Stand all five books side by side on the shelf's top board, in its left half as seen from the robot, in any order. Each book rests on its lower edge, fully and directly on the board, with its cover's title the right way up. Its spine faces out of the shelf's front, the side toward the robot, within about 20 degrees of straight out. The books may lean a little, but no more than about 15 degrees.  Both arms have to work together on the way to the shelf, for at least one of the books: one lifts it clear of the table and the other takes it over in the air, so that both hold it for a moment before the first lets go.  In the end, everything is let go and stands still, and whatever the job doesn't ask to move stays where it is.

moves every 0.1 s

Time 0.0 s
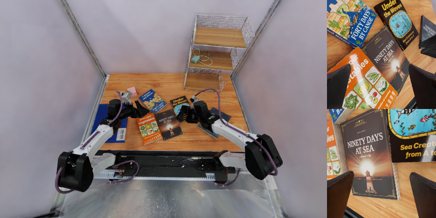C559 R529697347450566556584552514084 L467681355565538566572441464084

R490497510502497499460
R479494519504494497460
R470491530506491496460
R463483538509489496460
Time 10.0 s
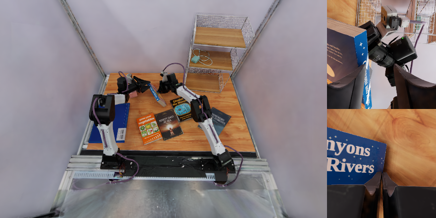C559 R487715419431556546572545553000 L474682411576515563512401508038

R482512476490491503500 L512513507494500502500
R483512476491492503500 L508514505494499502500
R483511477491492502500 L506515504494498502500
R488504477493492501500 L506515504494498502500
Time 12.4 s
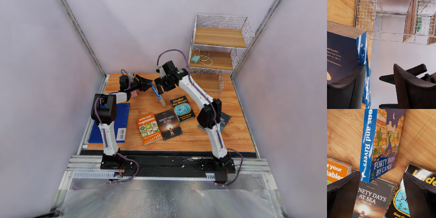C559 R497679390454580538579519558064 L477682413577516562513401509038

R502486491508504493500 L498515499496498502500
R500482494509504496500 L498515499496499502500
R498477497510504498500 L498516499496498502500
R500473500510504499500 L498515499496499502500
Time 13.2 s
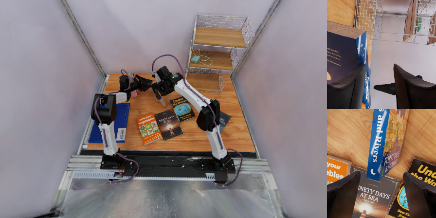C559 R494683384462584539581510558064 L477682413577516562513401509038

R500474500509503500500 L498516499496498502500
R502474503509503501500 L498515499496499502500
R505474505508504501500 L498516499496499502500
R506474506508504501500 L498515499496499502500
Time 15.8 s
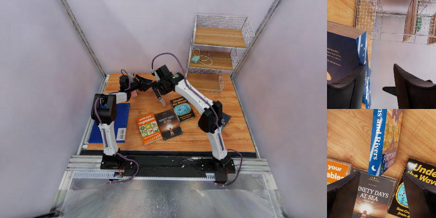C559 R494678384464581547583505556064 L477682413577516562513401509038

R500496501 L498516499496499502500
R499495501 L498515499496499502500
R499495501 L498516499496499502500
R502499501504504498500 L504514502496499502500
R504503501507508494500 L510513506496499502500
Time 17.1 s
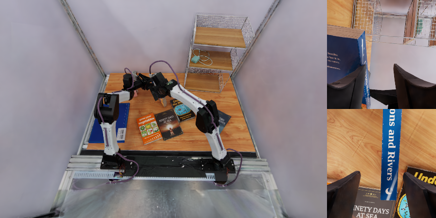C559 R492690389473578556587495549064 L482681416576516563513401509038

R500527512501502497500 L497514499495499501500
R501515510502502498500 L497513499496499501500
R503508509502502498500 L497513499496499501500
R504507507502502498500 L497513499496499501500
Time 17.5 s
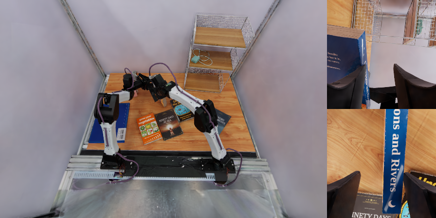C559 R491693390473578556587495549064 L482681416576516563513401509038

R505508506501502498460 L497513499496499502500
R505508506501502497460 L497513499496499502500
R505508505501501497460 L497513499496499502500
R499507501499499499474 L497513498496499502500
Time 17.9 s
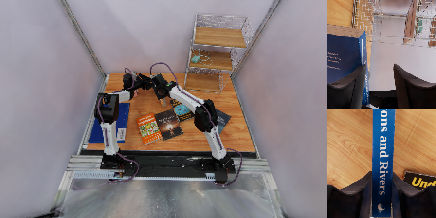C559 R493693392476578558589493546023 L482681416576516563513401510037

R498506500499499499478 L497513498496499502500
R498506500499499500479 L497513498496499502500
R498506500499499500479 L497513498496499502500
R498505500499499500479 L497513498496499502500
R498506499 L495507497496499502500
R498505499 L494501496496499502500
R498504499 L490490492496499502500
R499502499 L488478488497500501500
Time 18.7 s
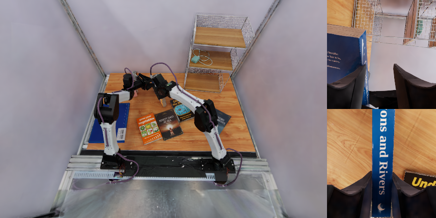C559 R493693392476578558589493546022 L482681416576517563513401510037

R500492497 L482473478
R501483494 L475470470
R503471490500499500490 L469467463503501500500
R506460486501500500490 L468463460506502500500
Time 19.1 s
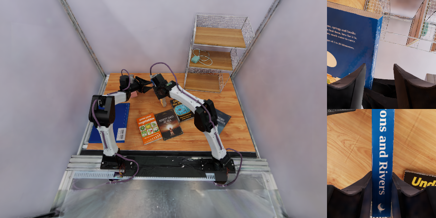C559 R493693392477578558589493546022 L475684408573527562515404524037

R510450478504501501490 L472454462511503499500
R514441471507502502490 L477448464514504499500
R518432465510503503490 L485450473515505498500
R513433472511503504490 L492455482515505498500
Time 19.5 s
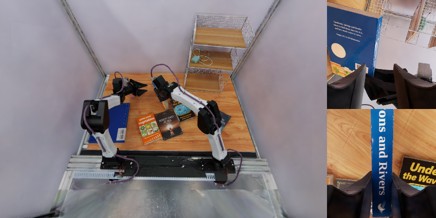C559 R498691384480581555588490547022 L468680400572528563515404525037

R511426479515504507490 L496462487514505498500
R510422484518505509490 L498466490513505499500
R516421481520507509490 L498465491513504499500
R511425488519506510490 L497462493514504499500
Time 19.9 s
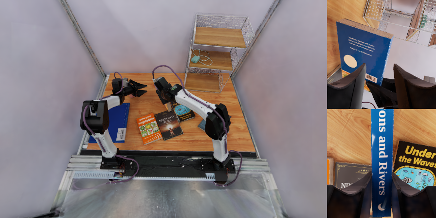C559 R502684376482579559588487545022 L468680399573528562515405526037

R509421490521506512490 L497462493514504499500
R509420490522507512490 L497462494514504498500
R514420486523508511490 L497461494514503498500
R511428489520507511490 L498463495513503499500
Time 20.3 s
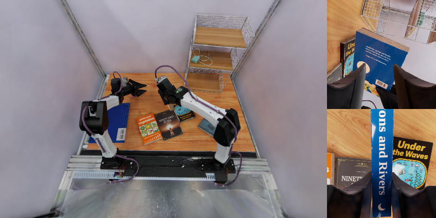C559 R505674371482573566590485542022 L467677398574526562515404522037

R512425490521507512490 L500470496512502499500
R515424491522508512490 L501481498508502500500
R521422488523509511490 L501494501504501500500
R516429490520508511490 L500504502
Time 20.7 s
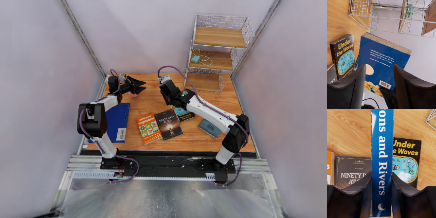C559 R509665367482566573591483538022 L467669397576519562514402512037

R517425491522508512490 L499505502
R520425491522509512490 L499506502
R525424489523509512490 L499506502
R521431492521508511490 L499506502
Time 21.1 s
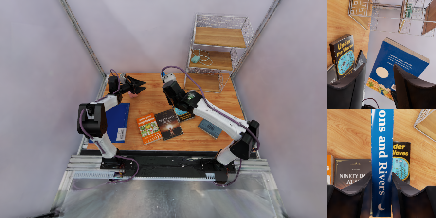C559 R513655363483558580593481533022 L467669397576518562514402512037

R523428492522508512490 L499506502
R524426494523509512490 L499506502
R528425492524509512490 L499505502
R523432494521508511490 L500505502
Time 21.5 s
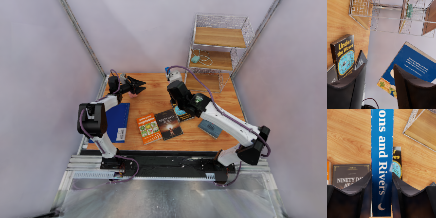C559 R517646361485549586594481527022 L467670397576519562514402512037

R526428495522508511490 L500503501
R528426496523509511490
R531423496525509511490
R527430496522508511490
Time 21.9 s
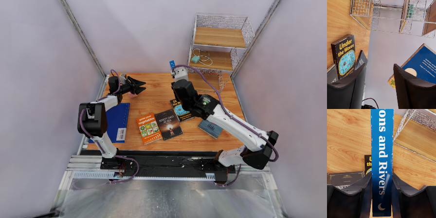C559 R521638361487540591595480522022 L467670397576519562514402513037

R530427496523508512490
R531427499523509512490
R535424501524509512490
R532433500521508512490
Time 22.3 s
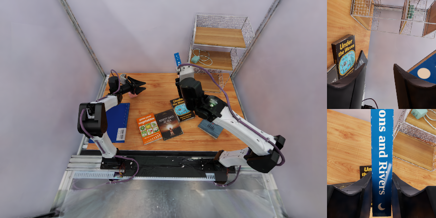C559 R526627362489527596597480516022 L467671397576520562514402514037

R535431502522509512490
R538429503523510513490
R540426507525510513490
R535434503522508512490
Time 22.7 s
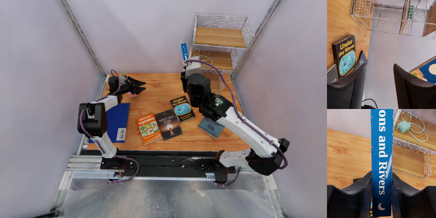C559 R530619365493518598598481510022 L467671397576520562514402514037

R536431503522508513490
R536429504523507513490
R539426507525507513490
R533431503523505513490
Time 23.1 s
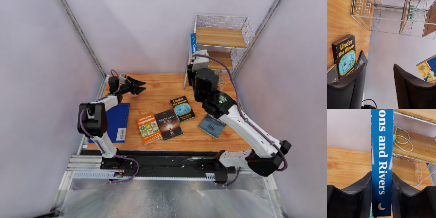C559 R539611371501506600598482500022 L467671397576520562514402514037

R530429503524504513490
R527427504524503512490
R530424509526503512490
R526430505523503511490
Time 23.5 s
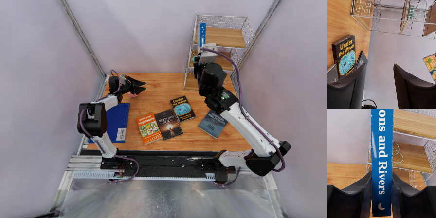C559 R546604377507496600599485492022 L467671397576520562514402514037

R525427506524502511490
R522425507525501511490
R518428502524499511490
R522426504525501511490
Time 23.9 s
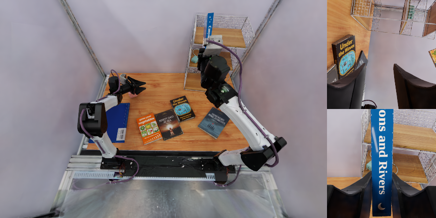C559 R550600384511490599599488488022 L467671397576520562514402514037

R521428506524500510490
R520426511524499509490
R518431506522499508490
R513437502520498507490
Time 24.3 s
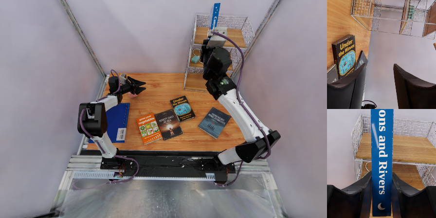C559 R555595393515484597598492483022 L467671397576520562514402514037

R508439497518496507490
R507438496518496507490
R509439494518496507490
R510443491517497507490
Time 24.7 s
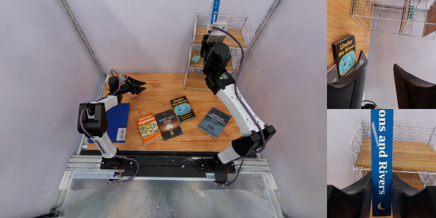C559 R555593399515482597598492484022 L467671397576520562514402514037

R508446487516497507490
R507446486516497507490
R507446486515497507490
R508445487515497507490
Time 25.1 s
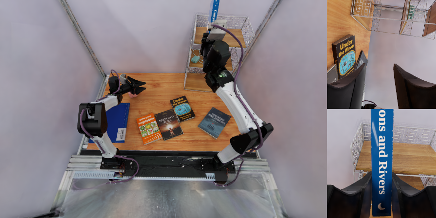C559 R555592401514481597598492484022 L467671397576520562514402514037

R510446488515497507490
R509448486515497506490
R508451483514497506490
R506451481514497506490
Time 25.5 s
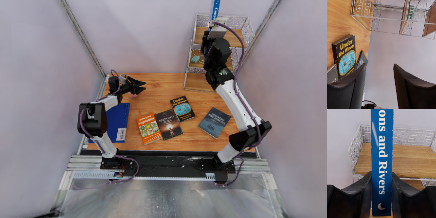C559 R556592404514481597598493484022 L467671397576520562514402514037

R506449479514497506490
R506448478515497506490
R507448478515497506490
R507451479514498506490
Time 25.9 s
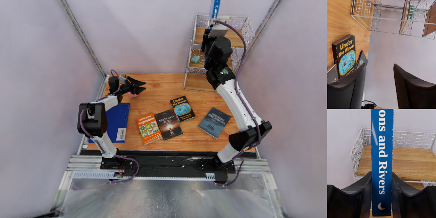C559 R556588403513479597599494485022 L467671397576520562514402514037

R507459481513499505490
R507468483510500504490
R505478486507500503490
R503490492503500501490
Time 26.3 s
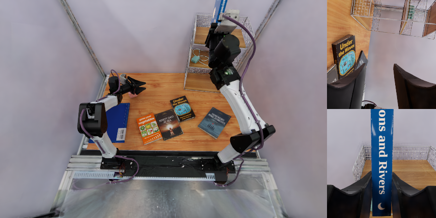C559 R558578398514468594599501486022 L467671397576520562514402514037

hold
R498509505497500499490
R497513508496500498490
R497513508496500498490
R497513508496500498490
R497513507496500498490
R497513507496500498490
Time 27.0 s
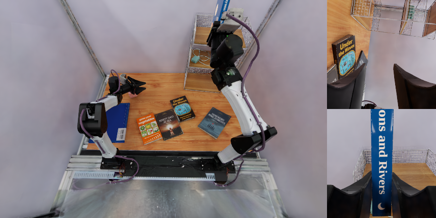C559 R558575397514466593599502486022 L467671397576520562514402514037

R497512507496500498490
R497511507497500498490
R498509506
R499506504
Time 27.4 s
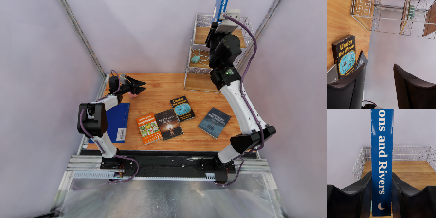C559 R558578398513469594599500486022 L467671397576520562514402514037

R500502501
hold
hold
R495508504508500499490
R491516509517500498490
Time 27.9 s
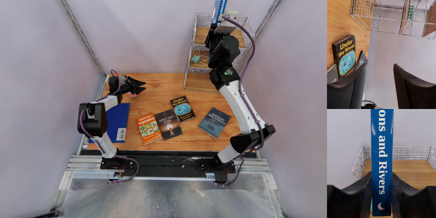C559 R557581400513468594599499486022 L467671397576520562514402514037

R486522512524500497490
R485511508531500498490
R485491505535499500490
R487482505536499501490
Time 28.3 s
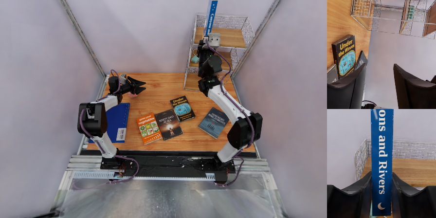C559 R553596409511454588599496485022 L467671397576520562514402514037

R488478510529499502490
R489480516522499502490
R490482522514499502490
R491480525511499501490
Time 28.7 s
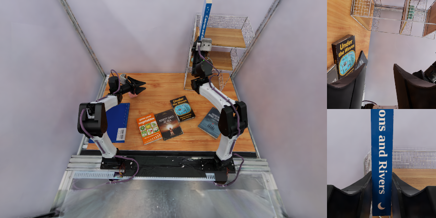C559 R549599418511442581599499486022 L467671397576520562514402514037

R495482523508499501490
R499486522506499501490
R500494518504499501490
R499500516
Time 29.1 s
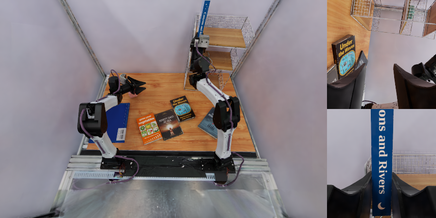C559 R549599426512439578599499485022 L467671397576520562514402514037

R498503509
R497503504502498501490
R497499498503498502490
R497502498502498502490
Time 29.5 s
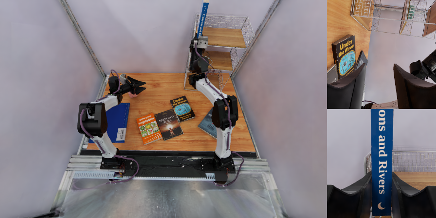C559 R549601427512439578599499484022 L467671397576520562514402514037

R497503499
R497504500
R497503501500498501515
R497502501500498501515
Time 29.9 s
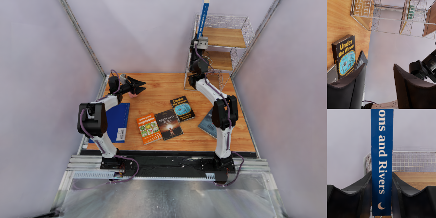C559 R549601427512438577599500484022 L467671397576520562514402514037

R497503501500498501514
R495507504497498500500
R495511506495499499500
R496513507494500499500
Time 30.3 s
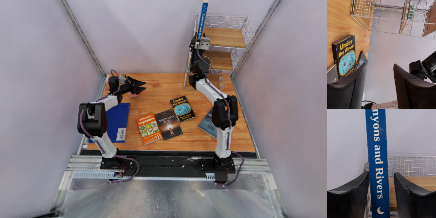C559 R549599426512434574599502486036 L467671397576520562514402514037

R497513507494500499500
R497512501494500499500
R496512495494500499500
R494510481493499499500
R492501466494497499500
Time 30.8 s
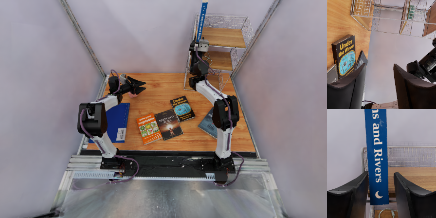C559 R549606426511441580599499486036 L467671397576520562514402514037

R492488455493493501500
R493473449494490503500
R497469459496491504500
R498476471497493503500
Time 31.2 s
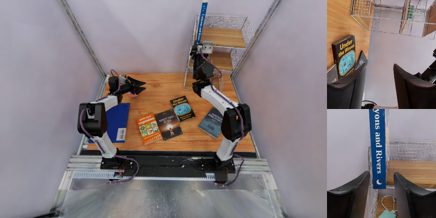C559 R548601413506446584600500493036 L467671397576520562514402514037

R496491487498496502500
R493506497496497500500
R493508500497498499477
R494503498499499500477
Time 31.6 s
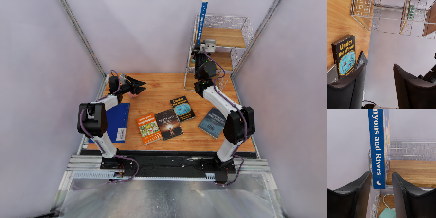C559 R548601412505449586600501495030 L467671397576520562514402514037

R495499496501499500483
R496498496
R496497496
R499495496
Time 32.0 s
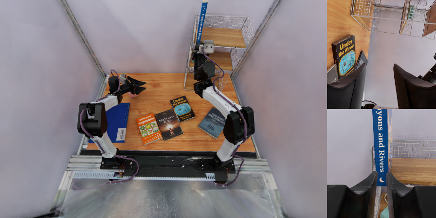C559 R547602412504450587600500496013 L467671397576520562514402514037

R501494496
R503494503
R504494509
R505494520
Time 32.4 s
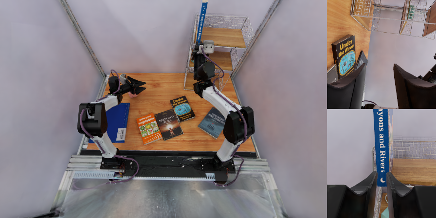C559 R546602412503449586600501497013 L467671397576520562514402514037

R506494530
R506497536
R510504538
R510507537
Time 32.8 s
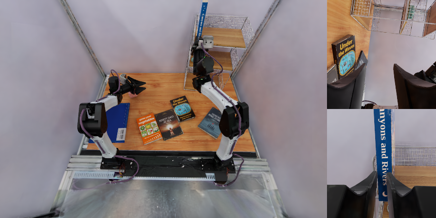C559 R546599419503446584600502497013 L467671397576520562514402514037

R509506533
R508507529497501499500
R508509526496501499500
R509509524496501499500
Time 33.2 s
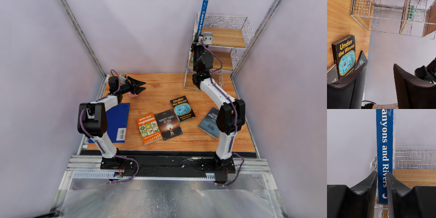C559 R546598425503446584600502497013 L467671397576520562514402514037

R509509523496501499500
R509510523496501499500
R509510522497501499500
R509510521497501500500
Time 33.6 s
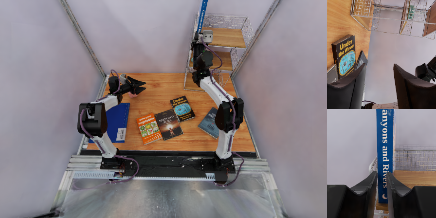C559 R547598428503446584600501498013 L467671397576520562514402514037

R510510521497501500500
R510510518496502500500
R509510515496502499500
R509510513496502499500
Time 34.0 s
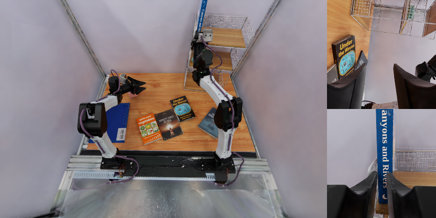C559 R547598430502446584600502498013 L467671397576520562514402514037

R509510513497502499500
R509510512497502499500
R509510512497502499500
R508510511497502499500
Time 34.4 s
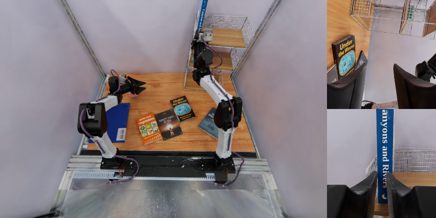C559 R548599431503446584600501498013 L467671397576520562514402514037

R506510509497502500500
R504509506497501500500
R501504503
hold
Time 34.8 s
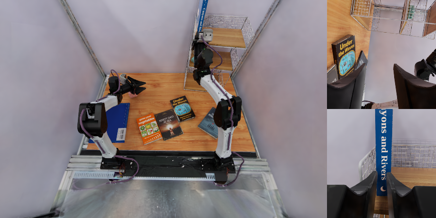C559 R549602433503450586600500497013 L467671397576520562514402514037

R500496498
R500496497
R500496497
R500496497
R500496497
R500496498
R500496498
R500496498
R500496498
R500496498
R500496498
R500496498
R500497498
R500497498
R498497484
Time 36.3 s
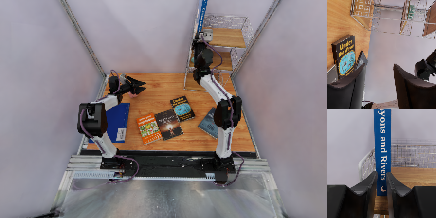C559 R549602433503449586600501497013 L467671397576520562514402514037

R495498470
R494500458
R491493449500499500500
R485492450498496501525
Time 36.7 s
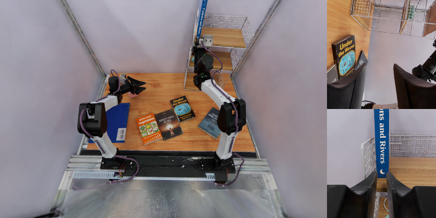C559 R548605424503452588600501497016 L467671397576520562514402514037

R483501455494493502525
R480517465487491502519
R478534473481489502500
R474545478477487502500
